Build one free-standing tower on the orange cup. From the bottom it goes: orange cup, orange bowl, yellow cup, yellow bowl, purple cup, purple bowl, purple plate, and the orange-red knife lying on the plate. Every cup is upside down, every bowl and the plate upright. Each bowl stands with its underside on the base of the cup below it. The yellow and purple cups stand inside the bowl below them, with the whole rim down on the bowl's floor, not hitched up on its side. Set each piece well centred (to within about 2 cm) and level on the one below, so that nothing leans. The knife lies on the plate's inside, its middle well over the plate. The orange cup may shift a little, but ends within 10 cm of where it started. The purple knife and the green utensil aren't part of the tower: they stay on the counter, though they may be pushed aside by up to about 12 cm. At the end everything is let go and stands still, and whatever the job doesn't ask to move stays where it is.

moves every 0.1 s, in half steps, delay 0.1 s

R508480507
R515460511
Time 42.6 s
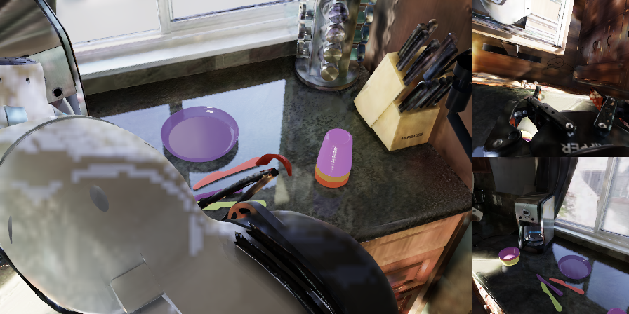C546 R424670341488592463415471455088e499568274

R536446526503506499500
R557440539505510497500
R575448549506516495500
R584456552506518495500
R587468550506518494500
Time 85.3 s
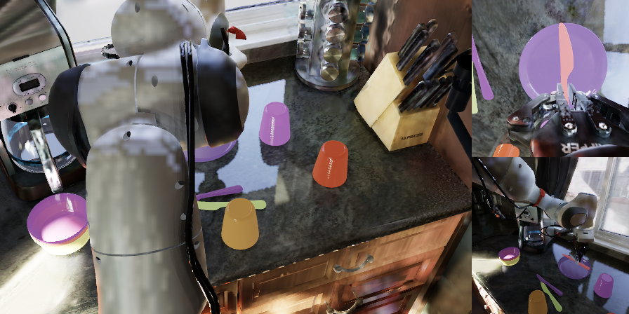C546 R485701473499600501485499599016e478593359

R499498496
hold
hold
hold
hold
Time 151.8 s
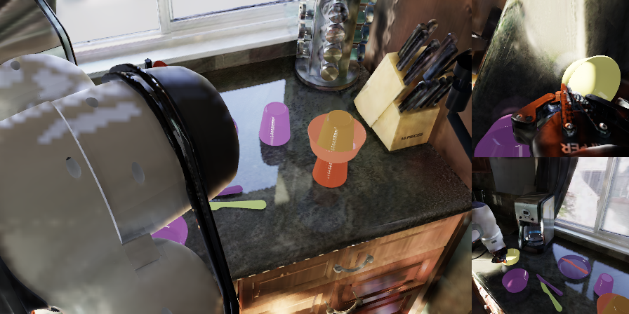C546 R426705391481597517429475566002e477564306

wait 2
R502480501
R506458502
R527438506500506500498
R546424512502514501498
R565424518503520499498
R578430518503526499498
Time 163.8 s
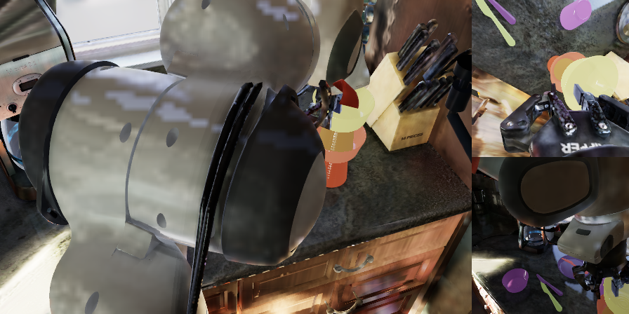C546 R547661431514597521553475581037e491565312

R476450524497502501540
R468466549495504503540
R464484568492506504538
R463506585492506506529
R466524596491506508520
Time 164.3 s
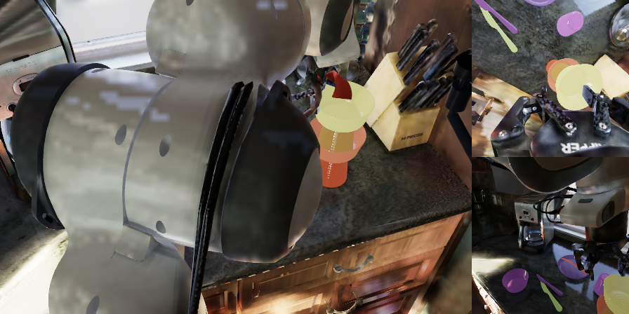C546 R541652435513597519555477580072e491565313

R469538599489506507512
R471544600489508507500
R471548598489508509500
R472552596491508510500
R473558592491508510500
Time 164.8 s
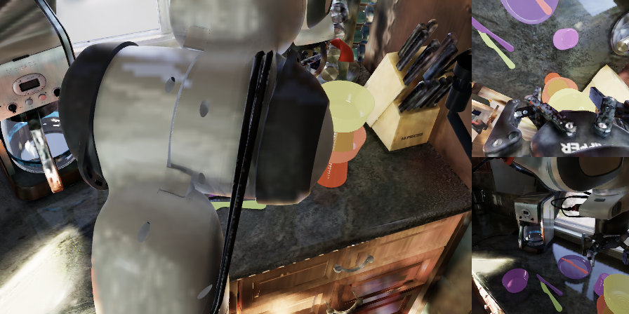C546 R534658450510599512559484579088e495570328

R474562588491508510500
R476568585491508510500
R476570583491508510500
R478572577493506510500
R480570571493506508500
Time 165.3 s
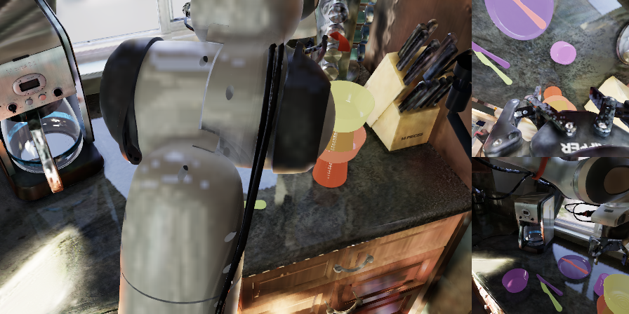C546 R530668463506600505564492576088e498579343

R481566561495506509500
R483562553495506509500
R487544540498504508500
R489538534498504508500
R489534528498504508500
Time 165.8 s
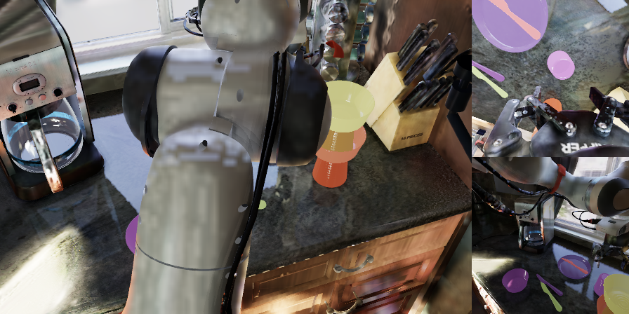C546 R527678471504600501567496574088e500589354

R488528524498502508500
R489530522500502508500
R490530520500502508500
R489530515500502508500
R489530515500502508500
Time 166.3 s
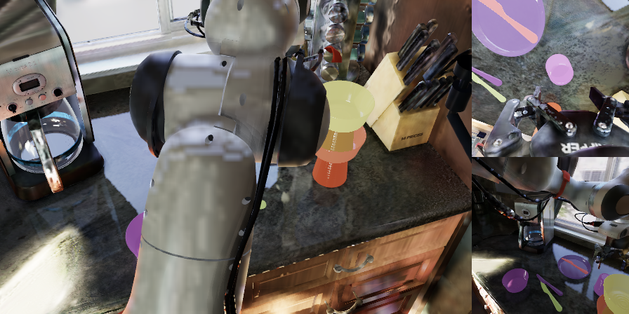C546 R527682473503600500568498574088e500593357

R487530515500502508500
R488526513500502508500
R488526511502500507500
R489526509502500507500
R491522510502500507500
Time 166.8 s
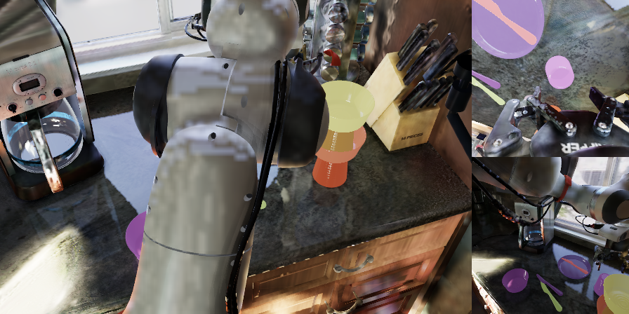C546 R526685474503600499568499573088e501595359

R491518510502500507500
R493516510502500507500
R493514510504500508500
R493512510504500508500
R491512510502500507500
R493512510504500508500
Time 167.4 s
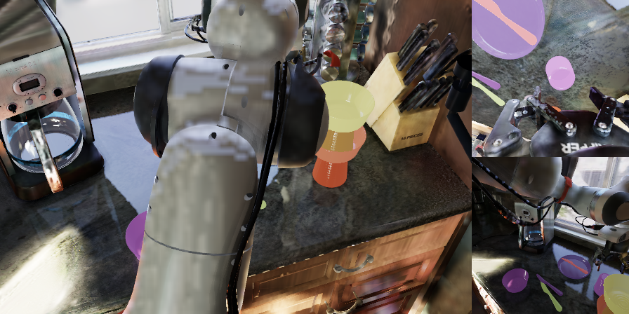C546 R526686474502600498568500573088e501595360

R495510509503500505500
R498506508
R501502504
hold
hold
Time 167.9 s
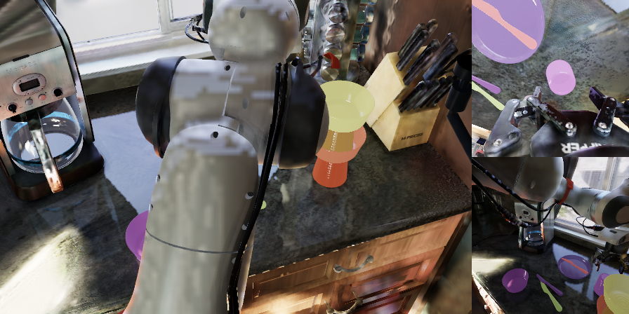C546 R525688476500600499568501573088e501597360

hold
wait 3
R499518497
R499538497
R499550497
R497556495
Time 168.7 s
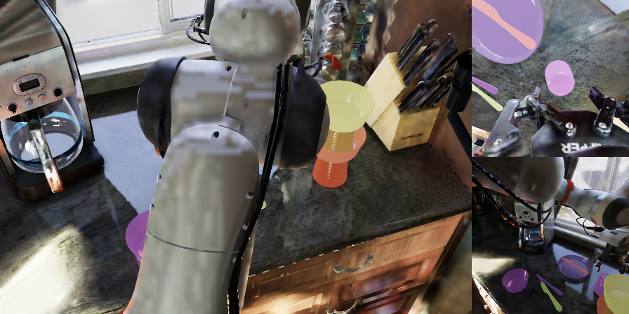C546 R525690476500600500568500573088e501597361

R497540495
R498532493
R498526493
R498518493
R498520493
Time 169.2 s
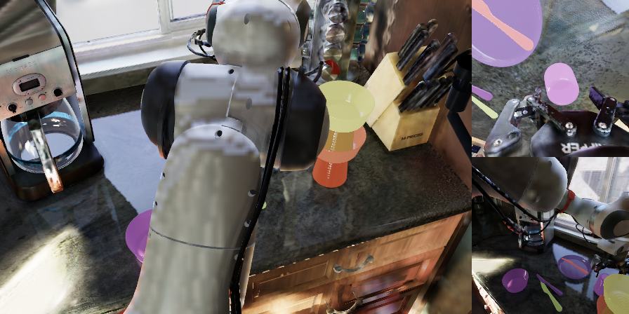C546 R525697476500600500568501573088e502600362

R498520493
R500518494
R500518494
R500518494
R498518493
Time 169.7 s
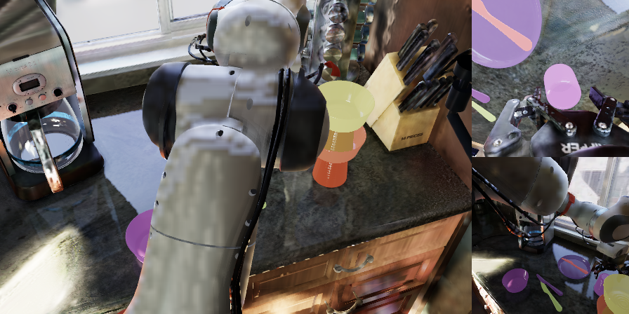C546 R525700476499600500568501573088e502600363

R498518493
R498512493
R498508493
R498504493
R498504493
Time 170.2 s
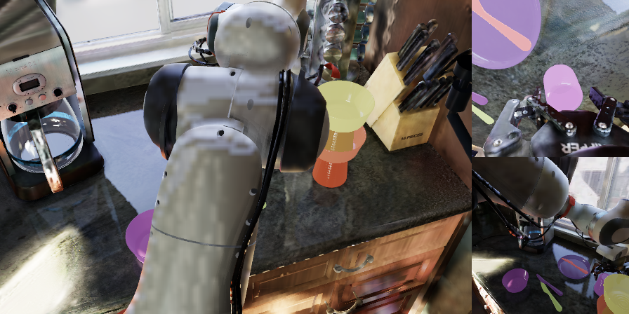C546 R525702476499600500568501573088e502601363

R498504493
R498502493
R498500493
R497498495
R499496496500500500460
R499496496500500500460
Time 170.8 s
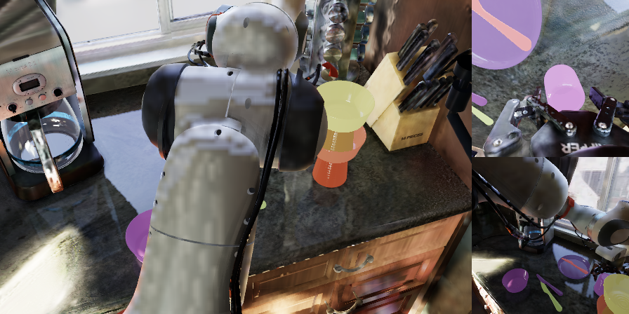C546 R525703476500600499568500573086e502601364

R499494496500500500460
R499496496500500500460
R499496497500500500460
R499498497500500500460
R500500500500500500460
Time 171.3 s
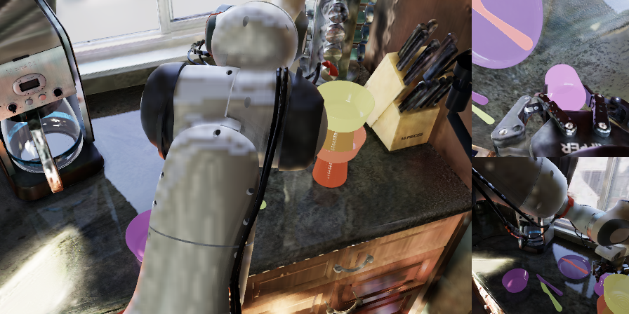C546 R525702475500600499568500573063e501600363

R500500500500500500460
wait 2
R502480501
R502458501
R506424500
R509396497
R511374493
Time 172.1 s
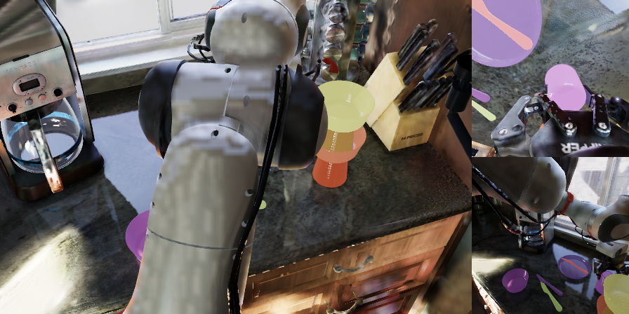C546 R526697476500600501568499573063e501598362

R512362495
R512360495
R511362497
R514368496
R517370493
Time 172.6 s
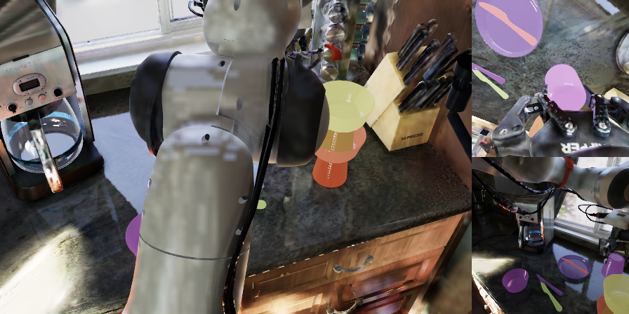C546 R528670475500600501568499573063e500592357

R524376484
R530382478
R535400469
R539416462
R545436451
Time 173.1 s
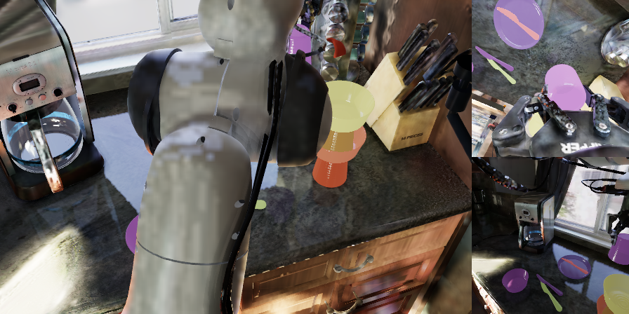C546 R532647471501600501568499574063e501590355

R550448442
R553464433
R551476424
R549490419
R544498420
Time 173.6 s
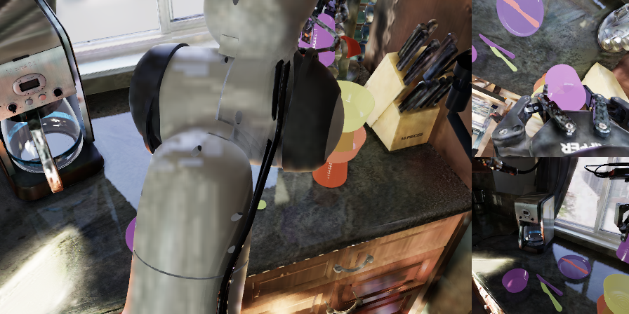C546 R542637462501600501568499573063e502585349

R537506428
R532510439
R519512458
R515512465
R515512471
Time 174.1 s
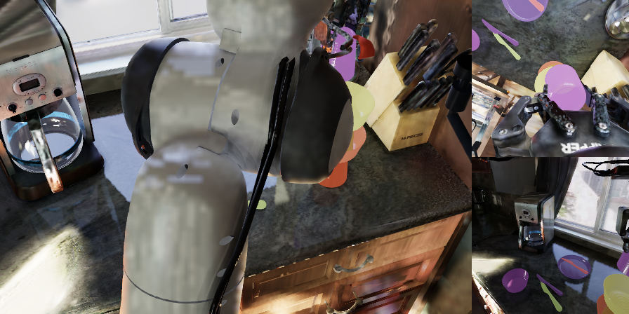C546 R549637450500600499568500573063e502578341

R513510479
R515508479
R514508481
R511506485
R511506487
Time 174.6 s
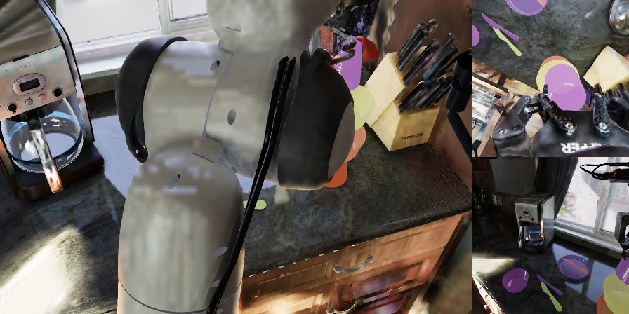C546 R552639446500600499568501573063e502576338

R512506487
R511504491
R511506491
R511506491
R508506494
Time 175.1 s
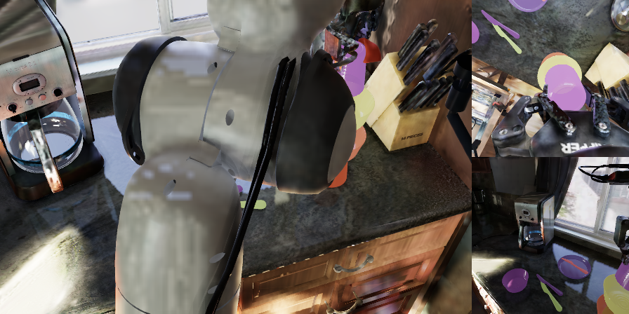C546 R553640444500600499568501573063e501575336

R505502497
R504500501
R503500503
R503500503
R505500504
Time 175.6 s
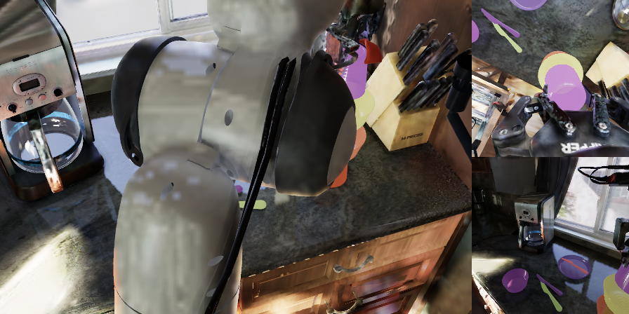C546 R554640443500600499568501573063e501575335

R503500503
R503500503
hold
hold
hold
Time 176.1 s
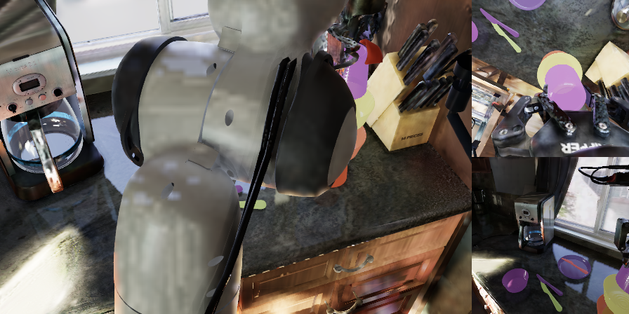C546 R554640443500600500568500573063e501575335

R499524502
R499546502
R500544500
R499548497
R499546497
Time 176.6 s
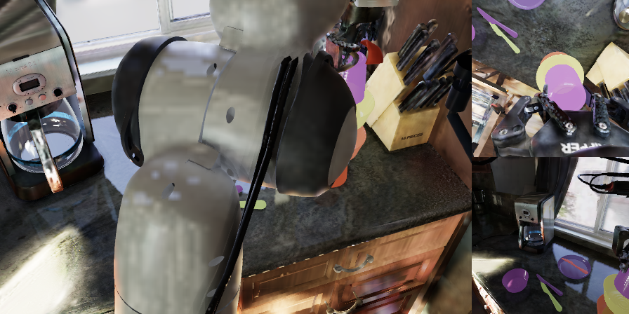C546 R554645443500600500568500573063e501575335

R501536498
R500534500
R500532500
R500524500
R500524500
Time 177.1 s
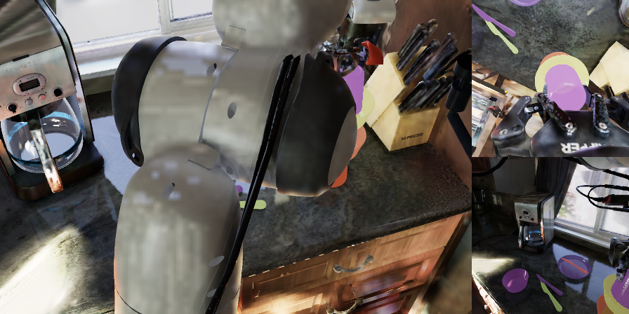C546 R554652443500600500568500573063e501575335

R499522502
R499520502
R499520502
R499520502
R499520504
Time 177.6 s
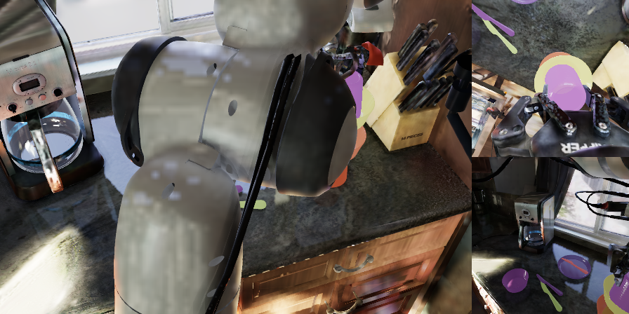C546 R554655442500600500568500573063e501575335

R499518504
R499514504
R499510504
R500506506
R500504506
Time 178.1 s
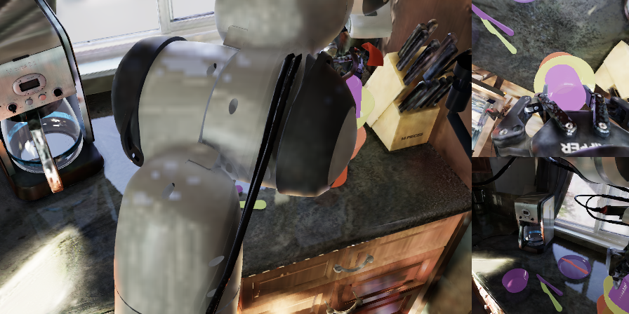C546 R554657442500600500568500573063e501575335

R500504506
R500504506
R500504506
R501504504
R501502503
R503500503
R504498501
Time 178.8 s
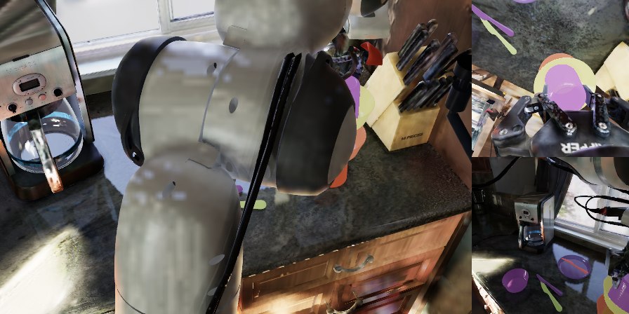C546 R553658443500600500568501573063e501575335

R504496501
R504496501
hold
hold
hold
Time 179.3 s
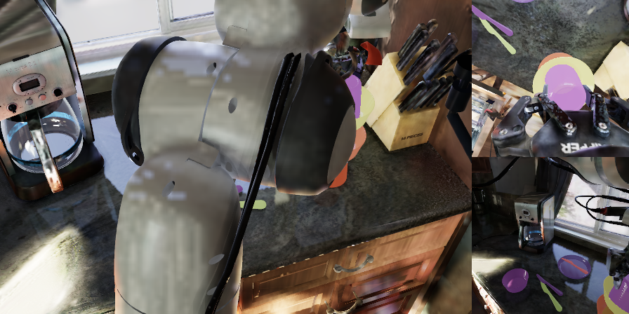C546 R554658443500600500568500573063e501575335

hold
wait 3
R499500497500500500525
R499500497500500500525
R499498497500500500525
R499498497500500500518
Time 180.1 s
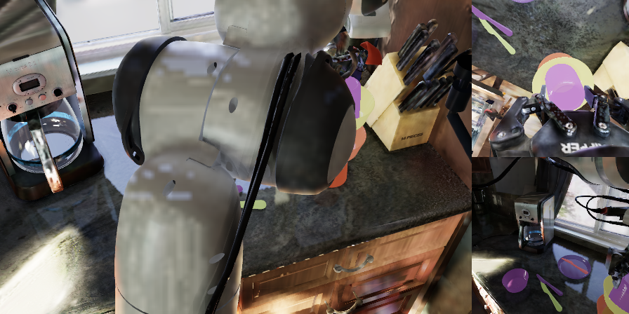C546 R554658443500600500568500573074e501575336

R499478497500500500509
R499458497
R497436495
R495422494
R479424481500484500460
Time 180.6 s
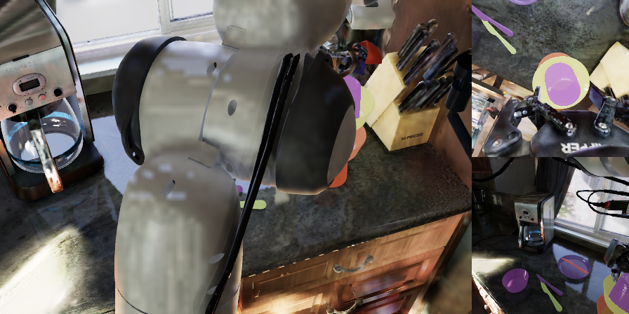C546 R554653444500600500568500573088e501575335

R463432472503470499460
R446458458503458499460
R435480446503450497469
R430504436503448497478
R429518434506446495488
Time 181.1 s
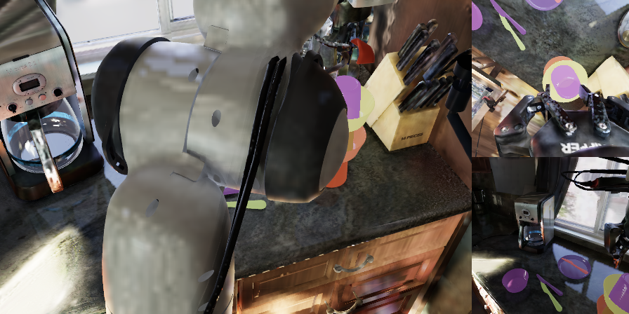C546 R547642441500600502551499586052e498571329

R430526434508446494500
R430530434508444494500
R430534434508444494500
R432534435510444495500
R432536437510446495500
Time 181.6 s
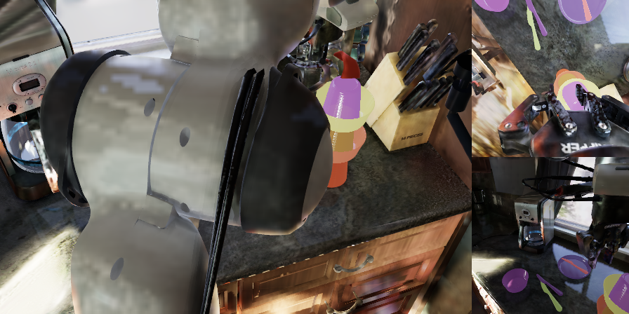C546 R535647432499600504519496598044e493566317

R434536437511446497500
R431536439511446497500
R431536441513446500500
R432538443513446500500
R431538445513446500500
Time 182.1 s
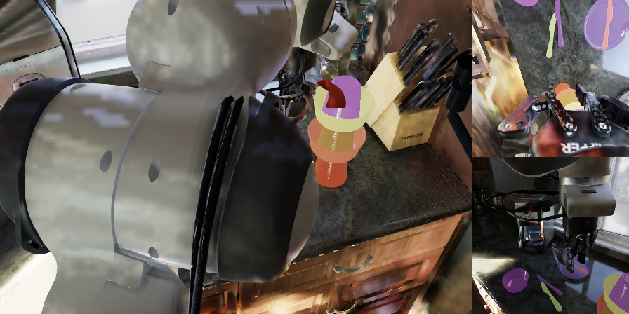C546 R524653424497600508485492599044e488564306

R433538446513446500500
R435538446512446502500
R437538447512446502500
R439538447512446502500
R438538449512446502500
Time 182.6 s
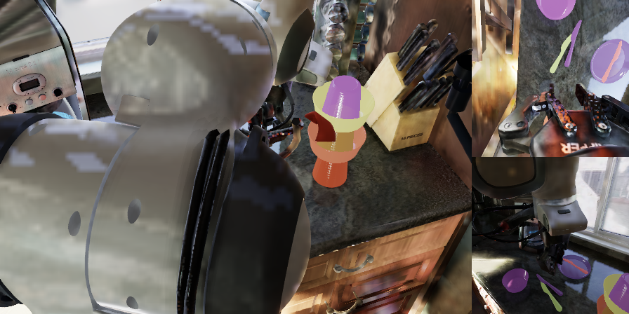C546 R512661416492599510452488587044e486563297

R440540450511446504500
R440540450511446504500
R442540452511446504500
R443542453511446504500
R443542455511446505500
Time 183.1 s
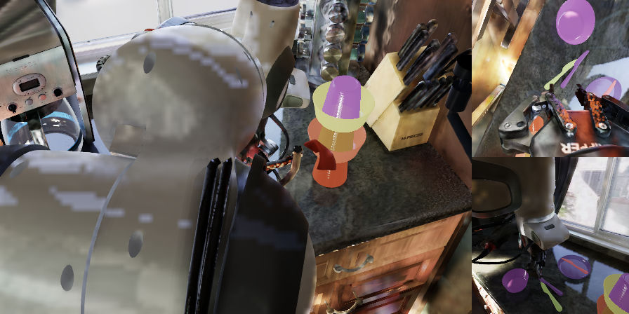C546 R500669408486599509426484565044e487564291

R445544455511448505500
R447544456511448505500
R448546459511448505500
R449548461511448505500
R456546465509452505500
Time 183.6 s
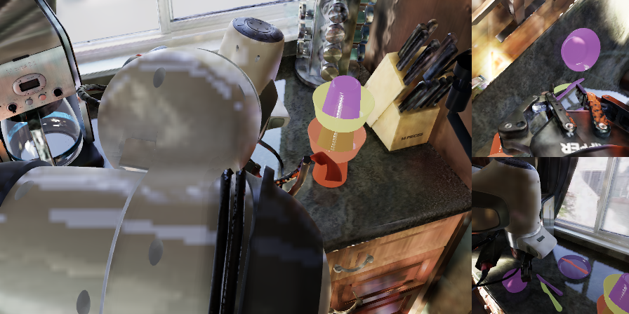C546 R490678400479598505409478536044e488564289

R461544469509456505500
R476530482508470502500
R483530488508474502500
R486530491508476502500
R489526495506480502500
